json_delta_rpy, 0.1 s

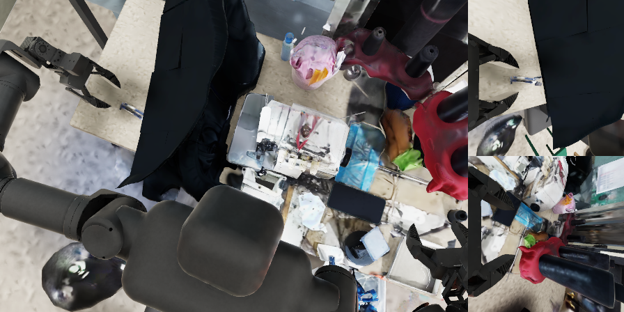R 269 -432 203, 75 34 -57, 41 -91 -1, 94. L 319 459 84, -3 -65 -76, -100 7 -2, 55. Camera 57 -9 1228, 19 7 -98, 35 -94 0

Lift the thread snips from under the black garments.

{"left": {"position": {"x": 0.1, "y": 0.1, "z": -3.4}, "rotation": {"roll": 0.2, "pitch": 0.0, "yaw": -1.0}}}
